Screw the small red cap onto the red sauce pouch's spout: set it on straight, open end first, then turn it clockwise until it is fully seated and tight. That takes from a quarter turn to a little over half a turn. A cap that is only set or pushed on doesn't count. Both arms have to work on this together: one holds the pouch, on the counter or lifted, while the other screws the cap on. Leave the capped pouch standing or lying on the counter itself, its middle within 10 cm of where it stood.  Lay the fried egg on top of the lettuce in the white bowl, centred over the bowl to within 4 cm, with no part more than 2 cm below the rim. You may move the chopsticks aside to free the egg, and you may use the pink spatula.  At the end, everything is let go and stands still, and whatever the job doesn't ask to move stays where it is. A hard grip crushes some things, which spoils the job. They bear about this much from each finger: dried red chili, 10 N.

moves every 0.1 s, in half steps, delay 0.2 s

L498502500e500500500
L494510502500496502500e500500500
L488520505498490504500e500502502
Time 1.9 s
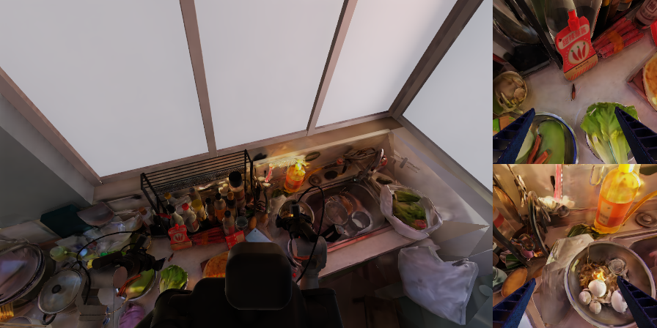C552 R558760379488558581599501514104e567756273 L401762329522581554593498464103e393707229

L484528505498486506500e500502502
L481530511500482506500e500504502
L481534511500480508500e500504502
L483536513502480508500e498504504
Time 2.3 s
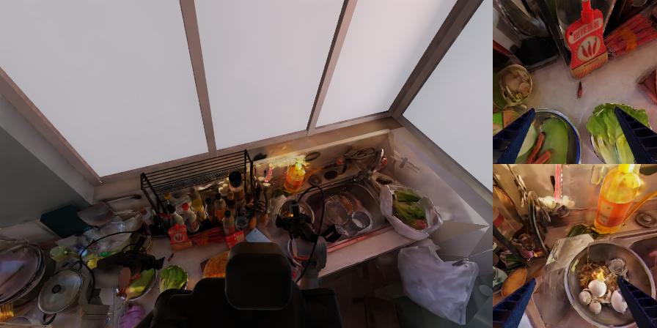C552 R558760379488558581599501514104e567756273 L398766330515582555596501472103e393707229

L489534517506482508500e500504504
L491532518508482508500e500504504
L501528520510484507500e500504504
L509524522514488505500e500504504
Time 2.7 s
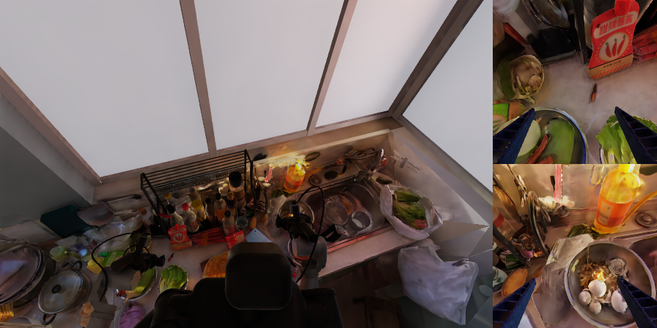C552 R558760379488558581599501514104e567756273 L393773333500581558599508488103e393708229

L519518523516490503500e500504502
L527514521516492499500e500504502
L537510522516496497500e500504502
L545506520516500495500e500504502
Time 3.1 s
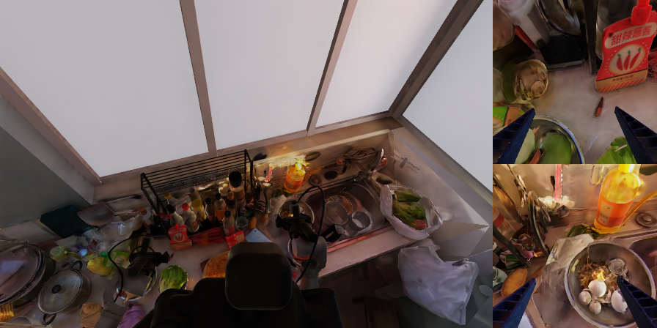C552 R558760379488558581599501514104e567756273 L394777338491575566599512500103e393709230

L553502519518502493500e500504502
L553498517516502493500e500504500
L554500511512504491500e500504502
L552496511512506491500e500502500
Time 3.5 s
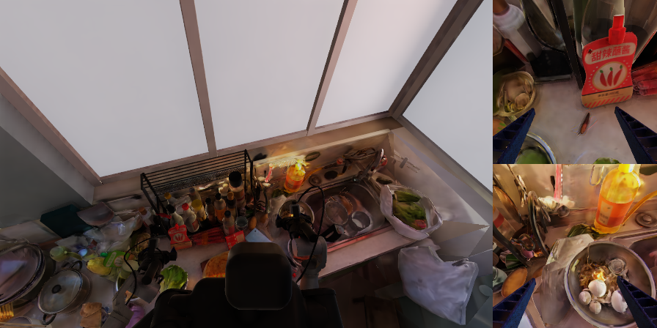C552 R558760379488558581599501514104e567756273 L403778342492566575600509503103e393709230

L544496506510506493500e500502500
L534496502506504494500e500500500
L520498501e500500500
L510500501e500500500
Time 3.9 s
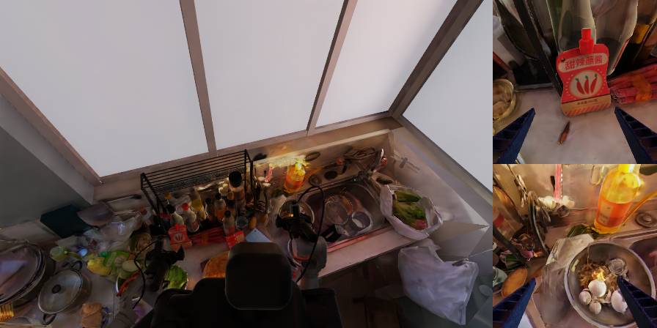C552 R558760379488558581599501514104e567756273 L412777344498560580600503500103e394710230

hold
hold
hold
hold
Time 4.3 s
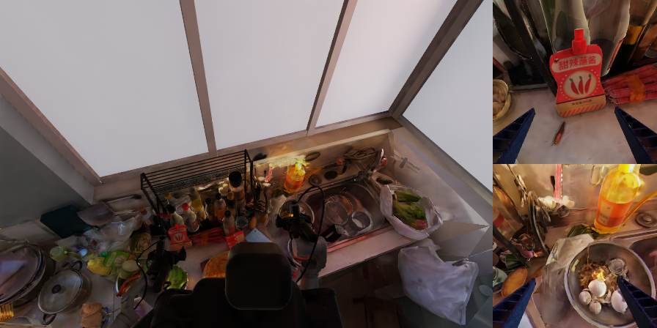C552 R558760379488558581599501514104e568756273 L413777344499560580600502500103e394710230

R502502498e504500496
R504508494502496498500e513500483
R507518488504490496500e526498463
R511528481506486494500e539496446
R516534471506484494500e548490430
R518542459506482496500e554482419
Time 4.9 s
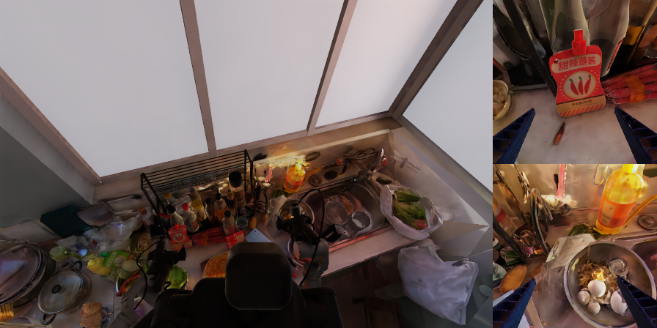C552 R559762378485555582598498520104e571755268 L413777344499560580600502500103e394710231

R521542451506482496500e559470409
R523540441506484498500e561458403
R521534433506486502500e559446401
R526532425504490504500e555436403
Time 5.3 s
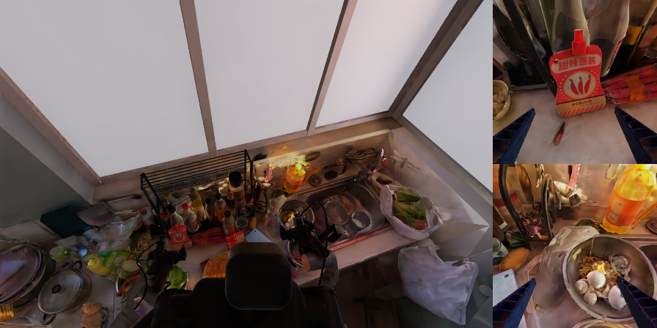C552 R561769370474551582594494533104e582751251 L413777344499560580600502500103e393710231

R530526425502494506500e551426410
R536520428502500506500e546420420
R540514432502504506500e538418430
R539512436500506506500e531420442
